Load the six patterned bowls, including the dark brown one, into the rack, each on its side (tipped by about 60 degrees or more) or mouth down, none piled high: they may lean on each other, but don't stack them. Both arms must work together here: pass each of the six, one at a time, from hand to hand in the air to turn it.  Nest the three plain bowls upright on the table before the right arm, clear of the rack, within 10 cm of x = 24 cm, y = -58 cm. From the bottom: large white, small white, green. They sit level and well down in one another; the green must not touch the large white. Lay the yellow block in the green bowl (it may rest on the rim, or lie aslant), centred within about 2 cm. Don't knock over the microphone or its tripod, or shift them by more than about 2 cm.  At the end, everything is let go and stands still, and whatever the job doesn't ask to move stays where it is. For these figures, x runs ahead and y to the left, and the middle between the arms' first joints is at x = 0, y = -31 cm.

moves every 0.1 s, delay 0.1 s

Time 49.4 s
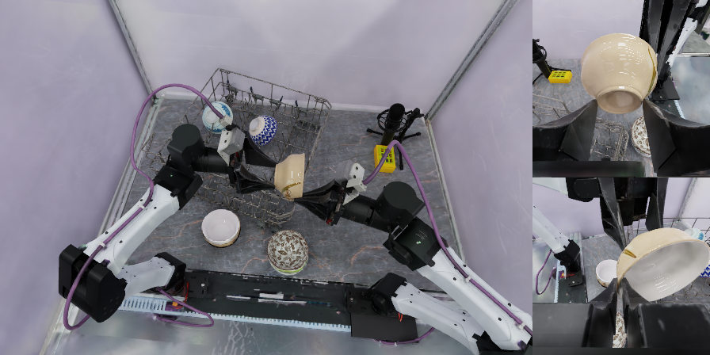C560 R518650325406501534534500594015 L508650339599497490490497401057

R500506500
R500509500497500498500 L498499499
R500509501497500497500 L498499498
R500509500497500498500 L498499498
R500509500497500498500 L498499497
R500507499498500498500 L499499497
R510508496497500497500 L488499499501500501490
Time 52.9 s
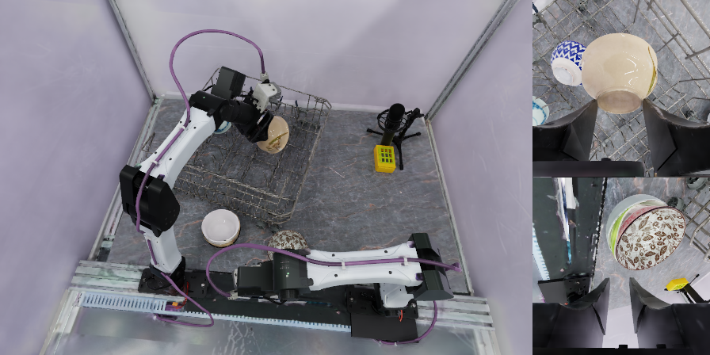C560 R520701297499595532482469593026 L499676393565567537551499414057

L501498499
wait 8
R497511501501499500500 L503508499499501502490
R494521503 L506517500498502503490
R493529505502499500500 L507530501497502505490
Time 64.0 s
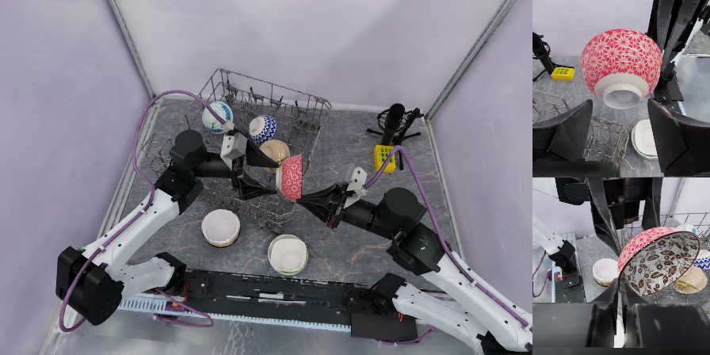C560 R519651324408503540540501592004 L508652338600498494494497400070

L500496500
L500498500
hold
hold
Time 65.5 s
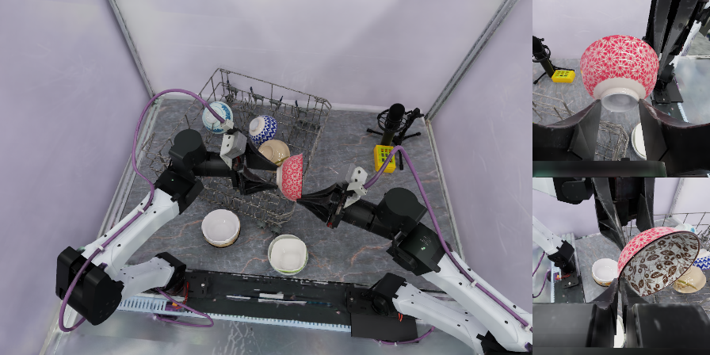C560 R519651325409503541541501591005 L509651338600497493493498400048

R499500500500499500520
R499508499 L499498499
R499513500497499497500 L498497498
R499512500498499497500 L498497498
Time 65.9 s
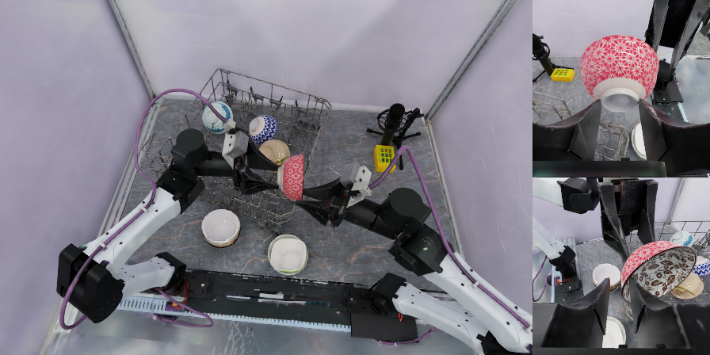C560 R519647324408499540540499592026 L509652339600497494493497400048

R499512500497499497500 L498497498
R499511499498499497500 L498497498
R500511500498500498500 L498498498
R511511496498500497500 L488499500500499500490
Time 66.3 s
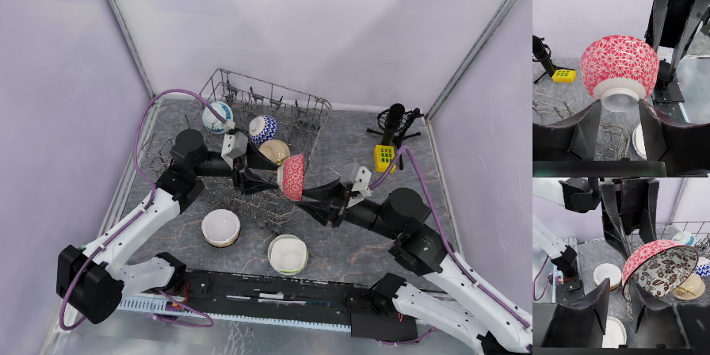C560 R519647323408499539539499592026 L509651338600497494493499400048

R521511492498500497500 L477500501
R523516490502493490487 L458498504498491505490
R519521487506485484487 L444499505495485510490
R508534487510475474490 L432499504492479516490
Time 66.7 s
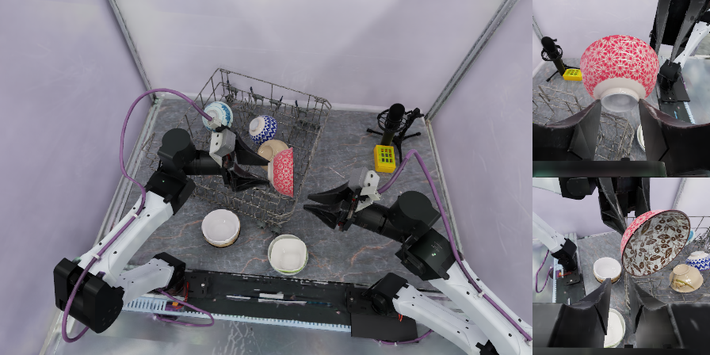C560 R525650322407502538538497593019 L501649341600497502502501400048

R500543486512468467500 L425494504491475519490
R497545483514463465500 L421498506489473520490
R499546481515461464500 L419507506484473521490
R503547480516461465500 L421514515480474521490
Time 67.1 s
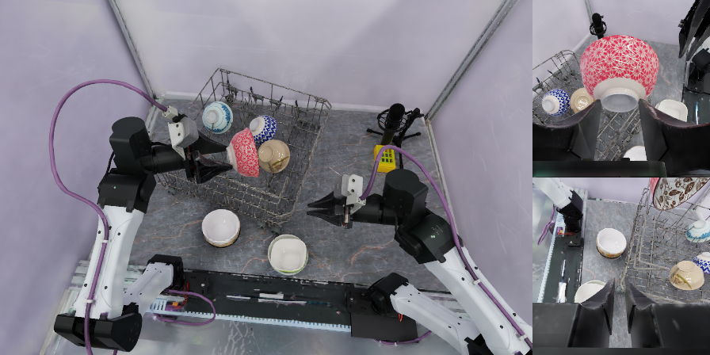C560 R525660321405527515510480598014 L478641346593511534533506406048

R506546479517461465500 L423515527479476520490
R508547477517460465500 L435518543478480518490
R509547477516460463500 L450523553479486516490
R513545480518461463500 L468525558480492513490
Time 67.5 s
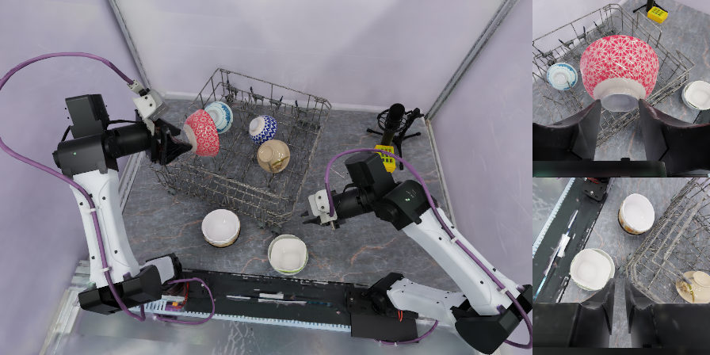C560 R523673318418556488467471590014 L453641360575535556559504419048

R515545484518462462500 L474518563483493513490
R518545487519463462500 L478518567486492513490
R519543490519463462500 L481526569486492513490
R519540493519464462500 L490547559483491512490
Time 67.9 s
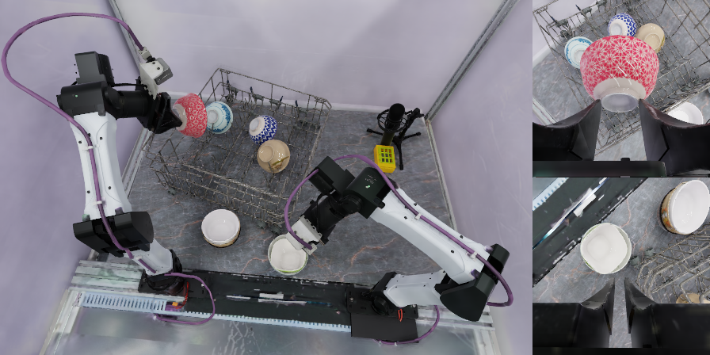C560 R522686313449582474428476566014 L444647382563554555564503424048

R519538495519464462500 L498560551482491512490
R519539498518466463500 L504566540482491511490
R519540499518468465500 L507564538485492510490
R519535502514476473500 L505554531489492507490
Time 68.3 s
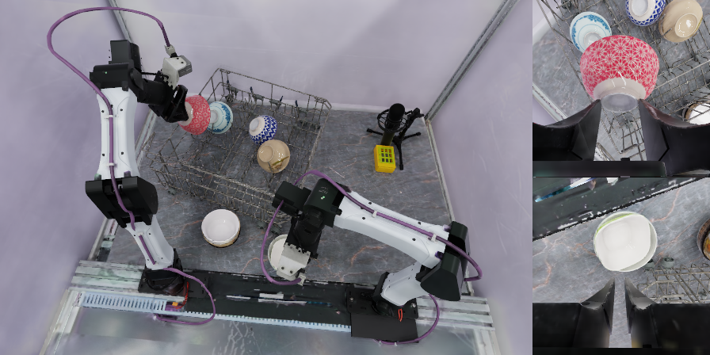C560 R523701310490597479405497530014 L443665399550573548568501427048

R519531503511483479500 L502545525491493505490
R517520505507490486500 L501527515494494502490
R512510505505494491500 L501513509497496500490
R508504502503495494500 L503506504498497498490
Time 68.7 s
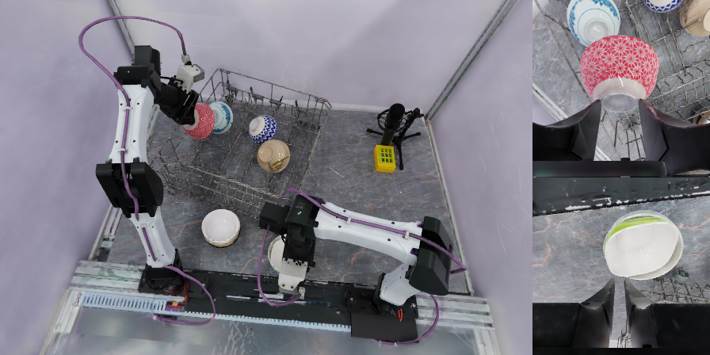C560 R526708310505599485402508519014 L443675405543579545571502430048

R509502500502496494500 L504505502498498497490
R510502499501496493500 L505505501497498497490
R510502498501496493500 L506505501497499496490
R510502498500497494500 L505505500497499497490
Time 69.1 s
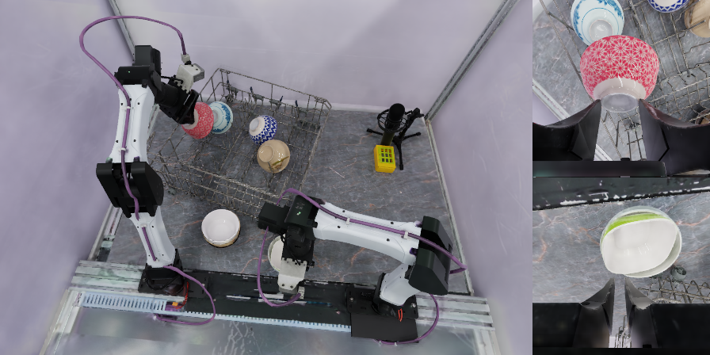C560 R525708311505599488402507518014 L443675406541579546572502431048

R509502497499498495500 L504504500498500497490
R508501498499499496500 L504502500
R506500498 L503500500
R503500499 L503500500
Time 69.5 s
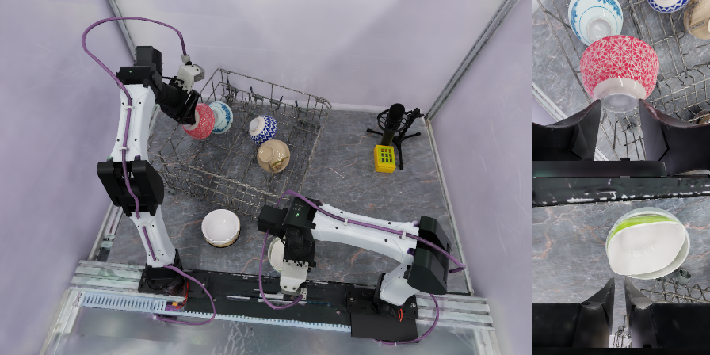C560 R527709311510599488402511516014 L443676406542579545573500432048

L503500500
L502500500
hold
hold
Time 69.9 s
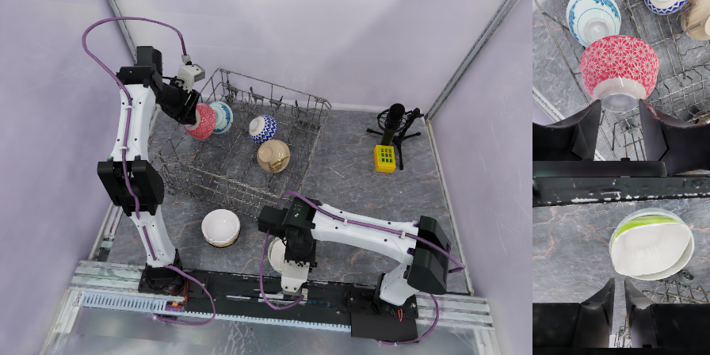C560 R528709311511599488402513515014 L444676406543578544573499431048

hold
hold
hold
R502505496499499501500 L498509500499500501490
R505510493498498501500 L496518500498500502490
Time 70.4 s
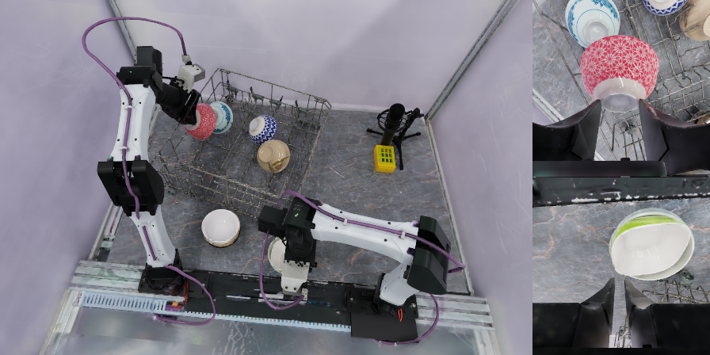C560 R528709311511599488402513515014 L444677406544578544572499431048

R506515491498497502500 L497530500496500504490
R502514491498497505500 L499536501496500505490
R496511494499498507500 L499537504497499507490
R492509496500498508500 L499539506497499509490
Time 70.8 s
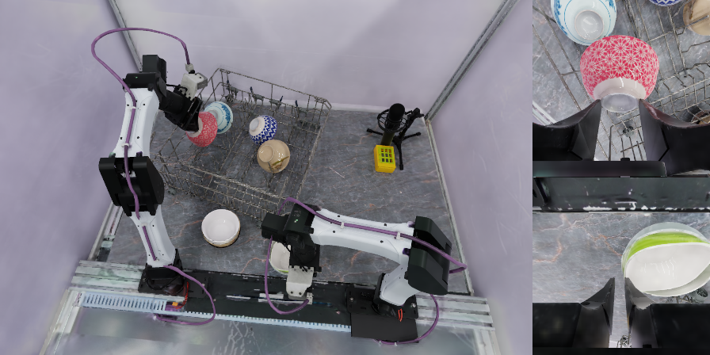C560 R533715308517598485403519513014 L445686405544581539572495431048

R490508497500499508500 L498536507498499509490
R491508496500499507500 L496535507498499509490
R491503497500500507500 L494531506498498508490
R491499498500500507500 L493531504498498508490
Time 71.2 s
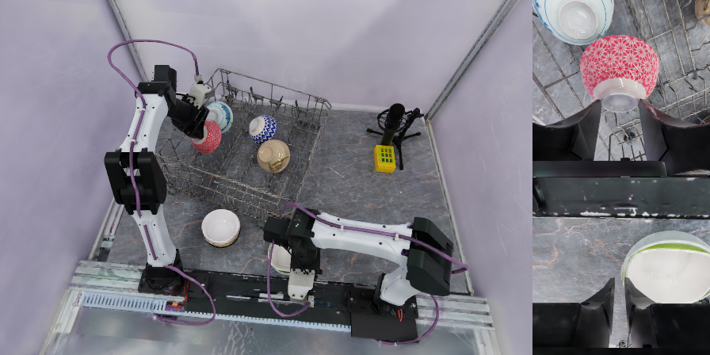C560 R533719307516598486402517512014 L446695406542583537571495430048

R491497499500500506500 L493530504498498508490
R492496498500500506500 L495526502497498507490
R493496498500500506500 L495510501499498505490
R493496498500500506500 L493499502501498505490
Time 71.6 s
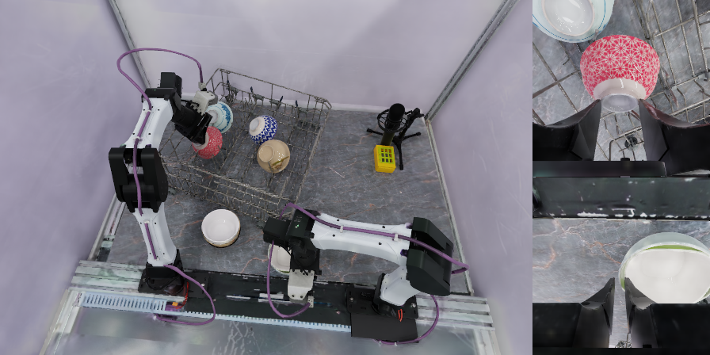C560 R532719308515598486402516512014 L446703407539585534571495430048

R494496498500500505500 L493499500500498504490
R496498498499500503500 L493499499500498504490
R497500499 L495499499500498504490
L496499499
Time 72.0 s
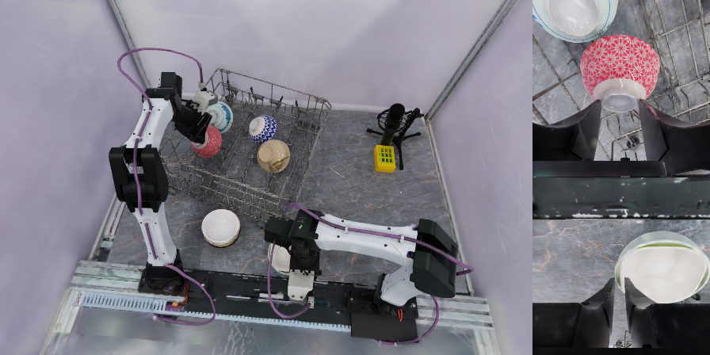C560 R531718307510599486401512512014 L446703407537586535572497431048

L498498499
L500497498
L500497498
L500497498
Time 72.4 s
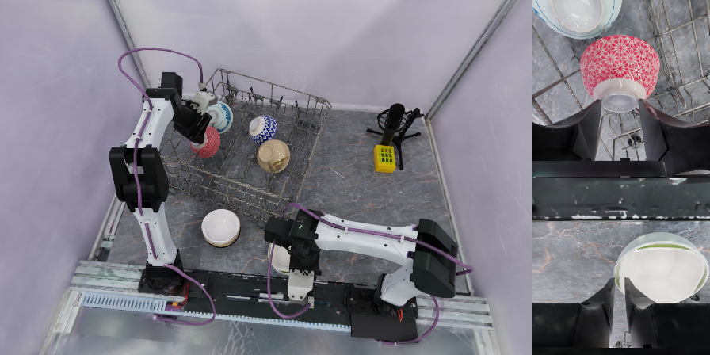C560 R531718307510598486401511511014 L445703407535587535573499431048

L500497498
L500497498
L500497498
L500497499
L500498499
L500498499
L500498499
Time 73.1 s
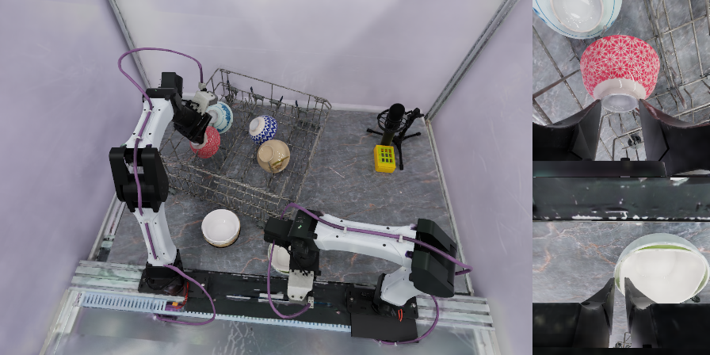C560 R531718307510598485401512511014 L445703407534587535573499432048

L500498499
R499499501504500503500 L500498499
R499500502508500505500
R499500503512500508500
R501500504515500510500
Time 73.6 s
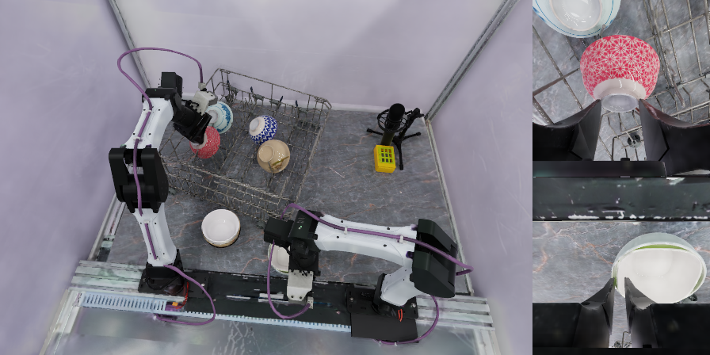C560 R530718307508599487401510510014 L445703407534587535573499432048

R500499506516502511500
R499499508516503510500
R498502508513503507500
R498505508509503505500
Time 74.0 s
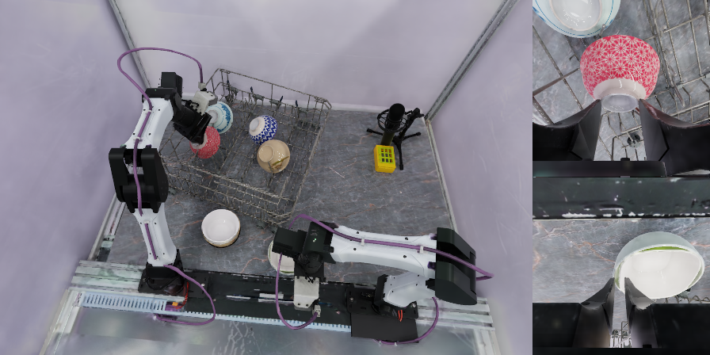C560 R530718307500600498400500509014 L445703407534587535573499432048

R498508507506503503500
R499508506505503502500
R500506505504503502500
R502505504504503501500
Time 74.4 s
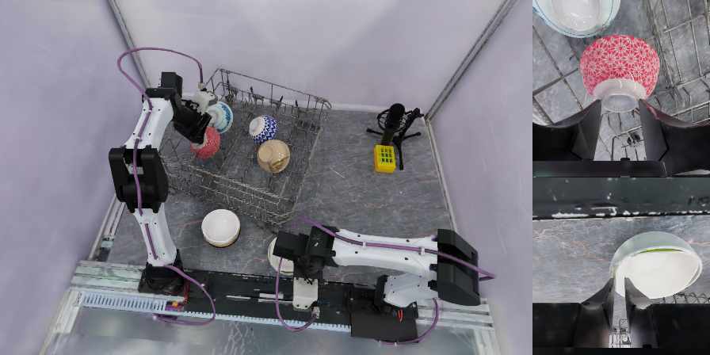C560 R529720307497600501400497509014 L445703407534587535573499432048

R503504504504503500500
R503503504503503500500
R503502503503503500500
R503502503503503500500
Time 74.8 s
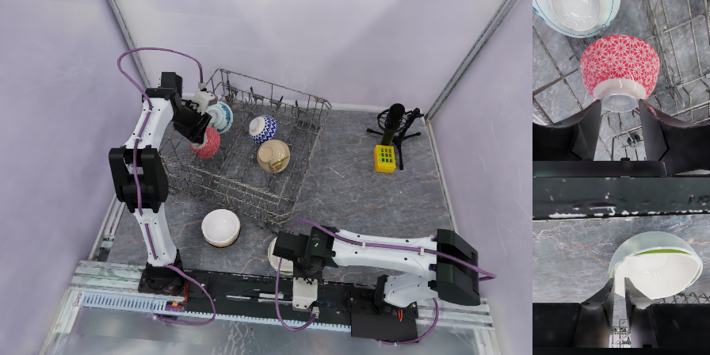C560 R529720308497600502401496509014 L445703407534587535573499432048

R503502503503502500500
R502501502
R502500500
hold
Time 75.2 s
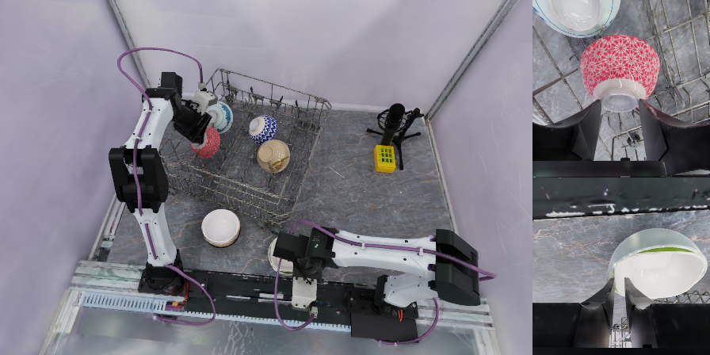C560 R529721309497600504401496511014 L445703407534587535573499432048

hold
R502499499
R502500499
hold
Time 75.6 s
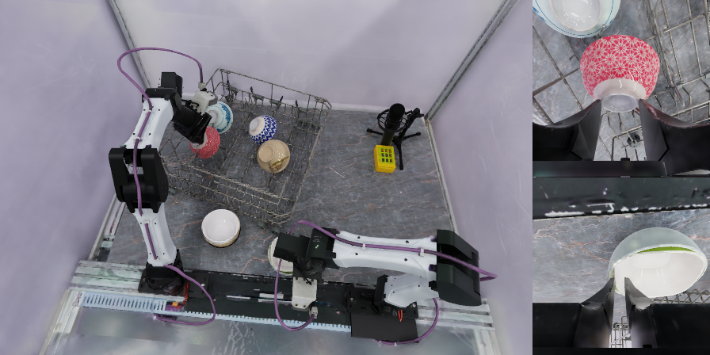C560 R529721309496600505401495512013 L445703407534587535573499432048

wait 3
R502501500
R502502500
R502504500
R501503500
R501502500
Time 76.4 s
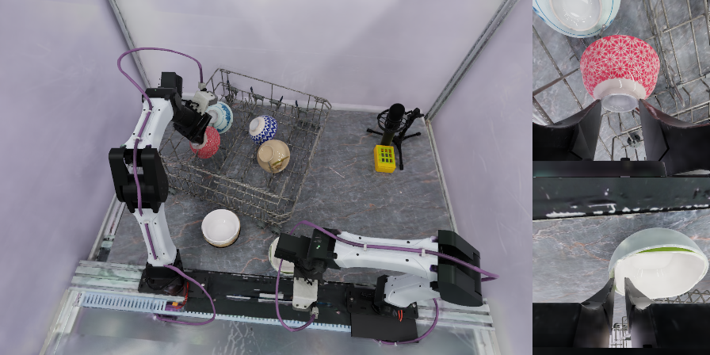C560 R530721309496600505401495512013 L445703407534587535573499432048

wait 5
R500502500
R500503500
R500503500
R500503500
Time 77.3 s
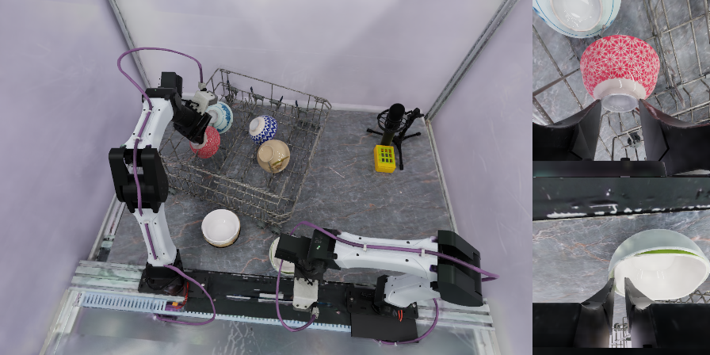C560 R530722309496600505401496512013 L445703407534587535573499432048

R500502500500500500487
R499502500500500500487
R499501500500500500494
hold
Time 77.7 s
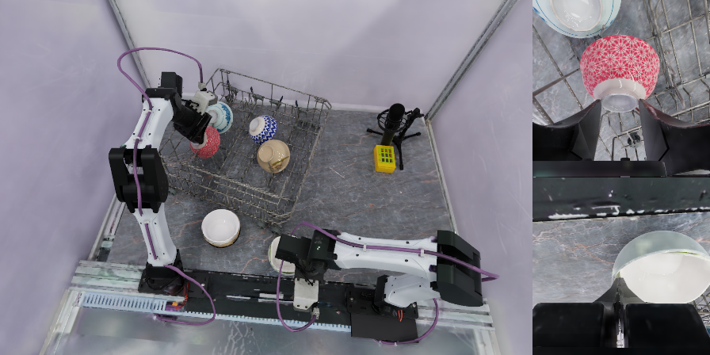C560 R531723308497600505401496511000 L445703407534587535573499432048

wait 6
R499496500
R499492500
R499487501
R498482501
R500483502500500501527
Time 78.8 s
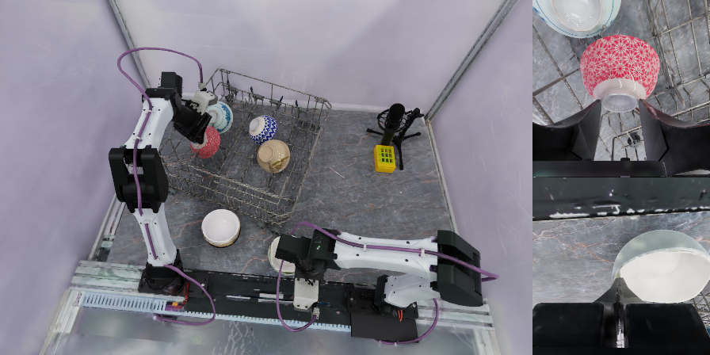C560 R531722308497600505401497511000 L445703407534587535573499432048

R502485502500500501527
R503489502500500501523
R500489502
R498490502500500503500
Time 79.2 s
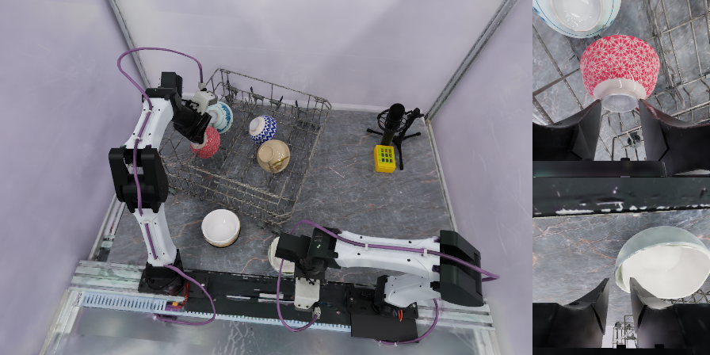C560 R532720308499600505401498511027 L445703407534587535573499432048

R497490502501500503500
R496490502501500504500
R496490502501500504500
R497491502500500503500
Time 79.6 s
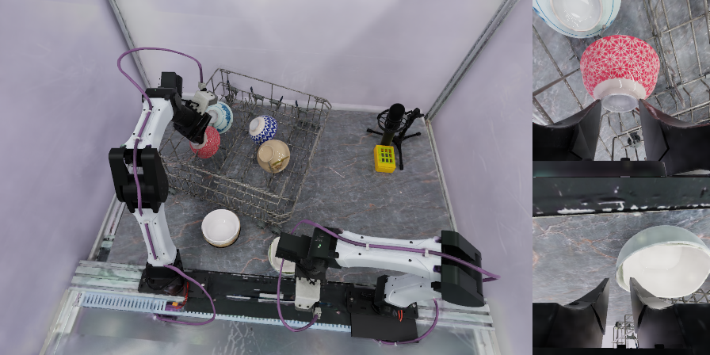C560 R532719308498600505401498511027 L445703407534587535573499432048

R498495501
hold
hold
hold
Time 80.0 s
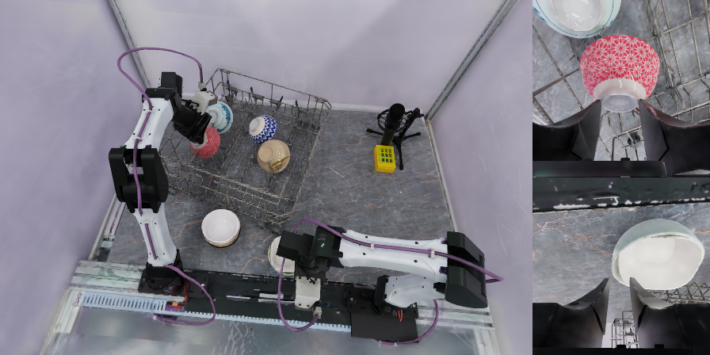C560 R531717309496600506401495511027 L445703407534587535573499432048

hold
hold
hold
hold
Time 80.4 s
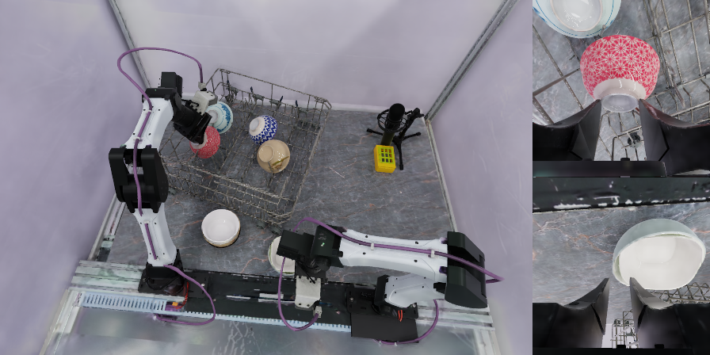C560 R531717309496600505401495511027 L445703407534587535573499432048

hold
hold
R501506501499496498500
R501511502497493496500
R502516502496491495500
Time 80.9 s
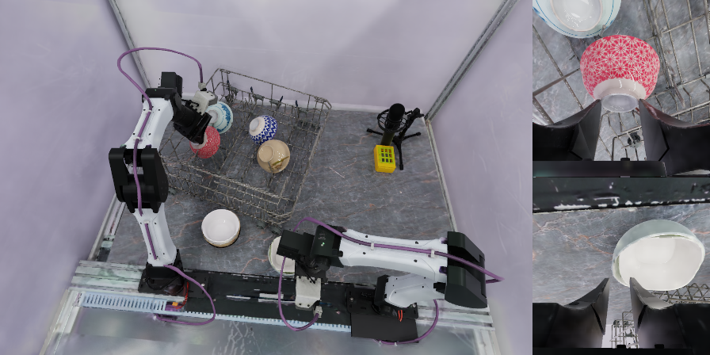C560 R531717309496600505401496510027 L445703407534587535573499432048

R503521501496490495500
R503519499497492497500
R503518498498494498500
R502513499499497499500
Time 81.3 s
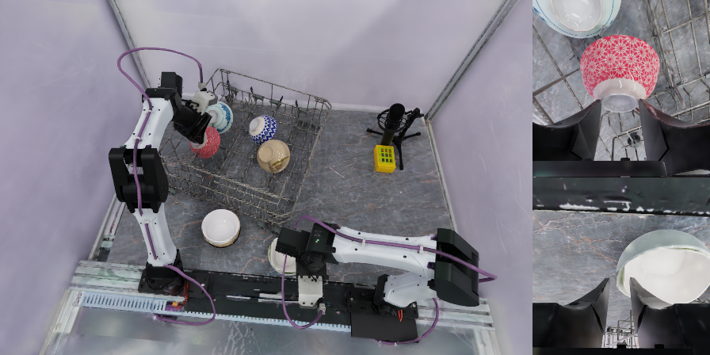C560 R533722309501600500400501502027 L445703407534587535573499432048

R502510499
R504507500
R505505499
R505501499
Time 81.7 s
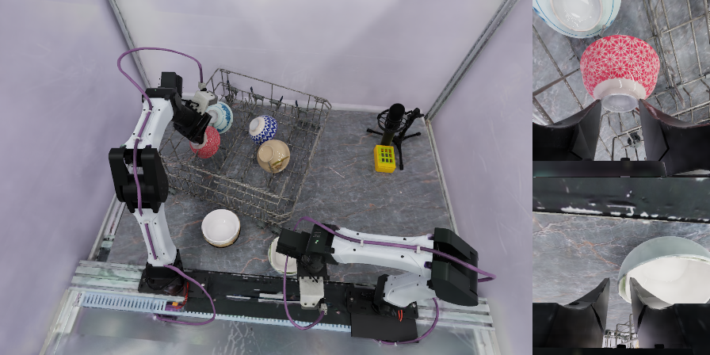C560 R533724309502600500400502501027 L445703407534587535573499432048

R504498499500500499500
R503494499500500497500
R502491500500500495500
R502488500500500494500
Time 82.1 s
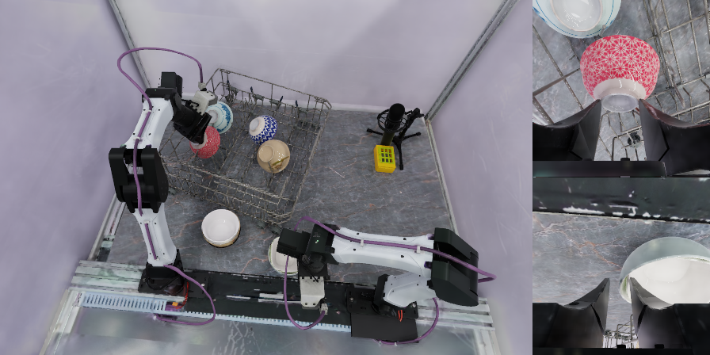C560 R533723309502600500400502501027 L445703407534587535573499432048

R503488500500500492500
R506493499500500493500
R506497498500500494500
R507499499501500495500
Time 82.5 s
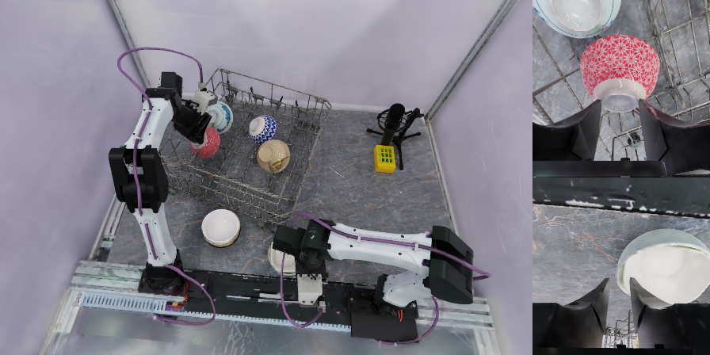C560 R533720309506600499400506501027 L445703407534587535573499432048

R505500499501500496500
R503499500502500497500
R502499501502500498500
R502499501
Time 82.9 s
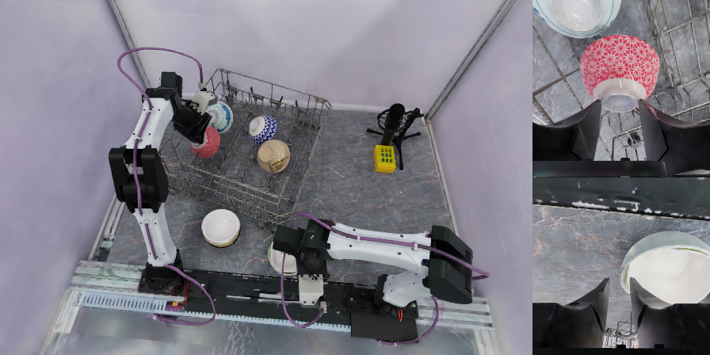C560 R534720309508600498400508501027 L445703407534587535573499432048

hold
hold
hold
hold
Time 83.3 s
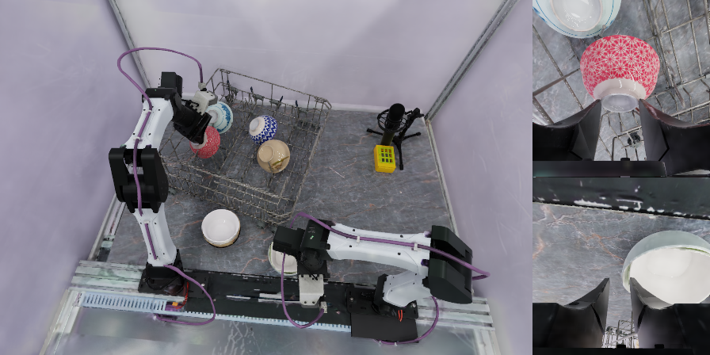C560 R534720309509600499400509501027 L445703407534587535573499432048

hold
hold
hold
R499492500
R498483500
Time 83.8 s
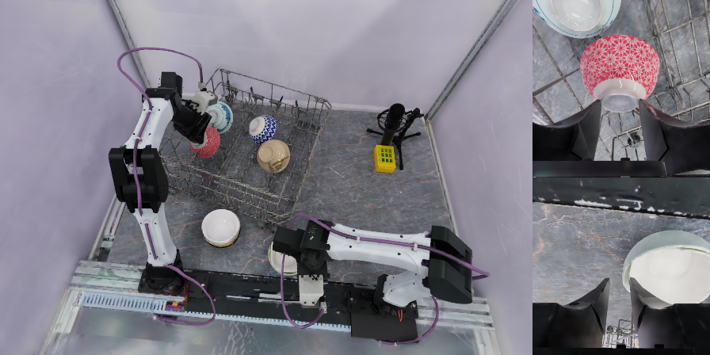C560 R534720309509600499400509501027 L445703407534587535573499432048

R484480504500505501488
R472482508500510502488
R459491511500515502491
R453499512500519503500
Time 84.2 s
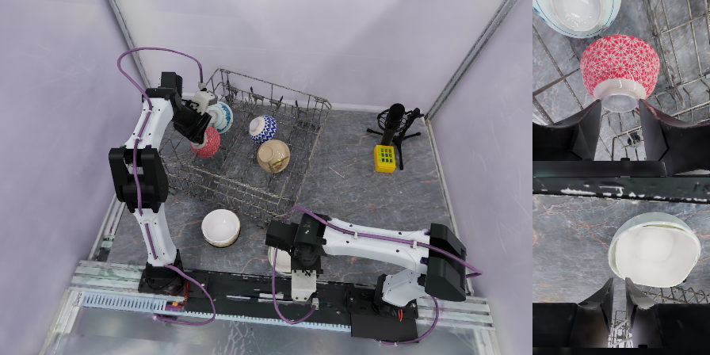C560 R527713311506600500400506506016 L445703407534587535573499432048

R453501512500520503500
R453501512500520505500
R462499509500517505500
R471500506500514504500
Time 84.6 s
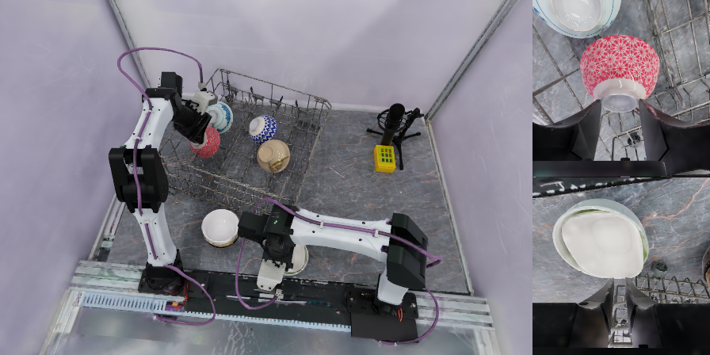C560 R512713316504600501403504523016 L445703407534587535573499432048

R484500501499509503500
R493500499499505502500
R498501498499503501500
R499500498
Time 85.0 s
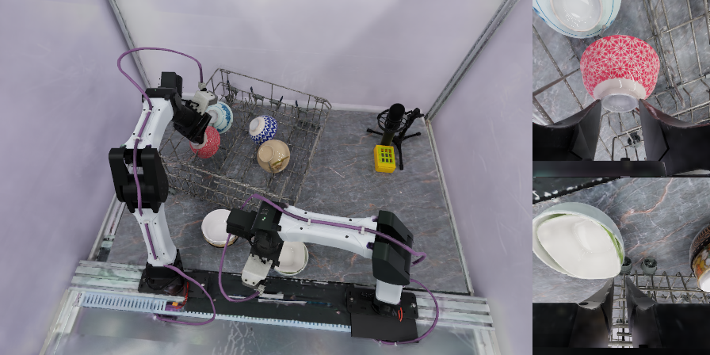C560 R507713318502600501405502532016 L445703407534587535573499432048

R499500498
R499500498
R498500498
R498500498
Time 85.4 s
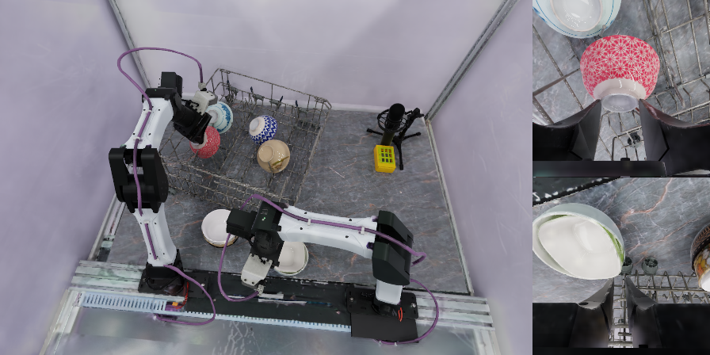C560 R507713318502600501406502533016 L445703407534587535573499432048

R498500498
R499500499
hold
hold
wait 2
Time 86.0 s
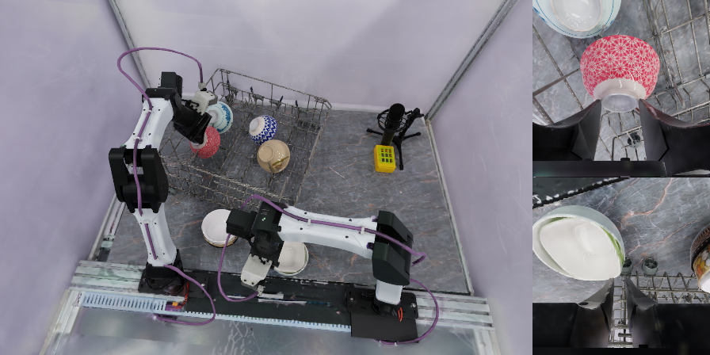C560 R507713317502600501406502533016 L445703407534587535573499432048

hold
R499506500500498501500
R500512499500497500500
R501517498500497500500
R501519498500497500500
R499517499500497501500
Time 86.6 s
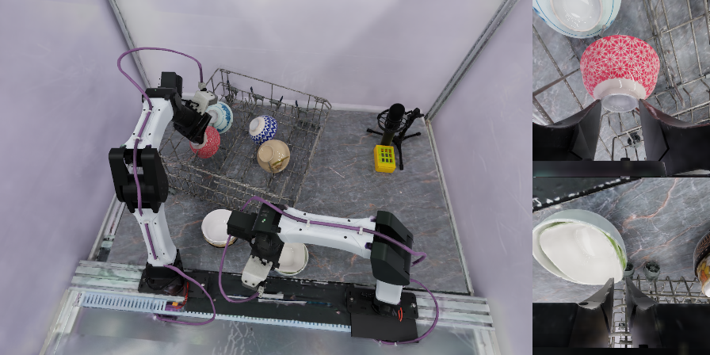C560 R507716317503600500406502533016 L445703407534587535573499432048

R497514500500497501500
R497510500500497501500
R498508500
R500507499
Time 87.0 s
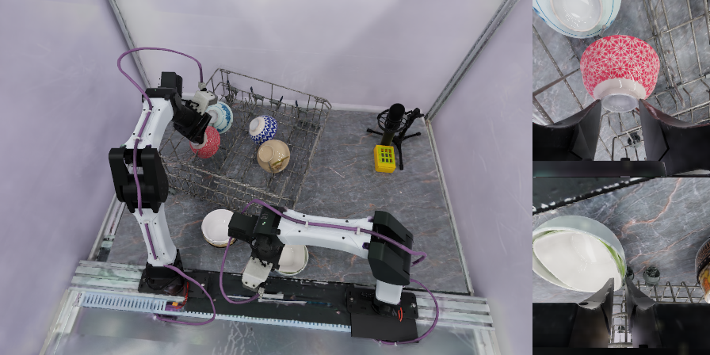C560 R507719317501600500406501533016 L445703407534587535573499432048

R501507499
R502507499
R502506499
R501505499
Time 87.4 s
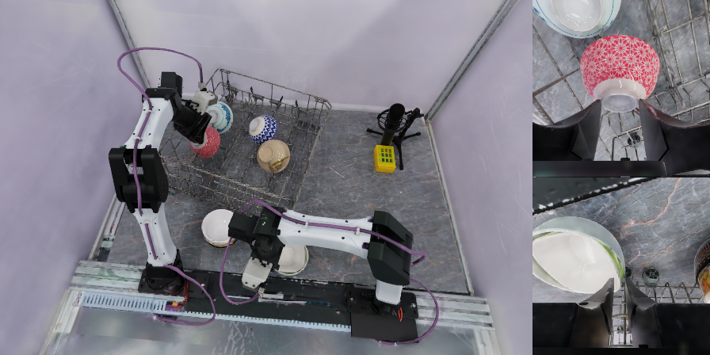C560 R507720317501600500405501532016 L445703407534587535573499432048

R500503500
hold
hold
hold
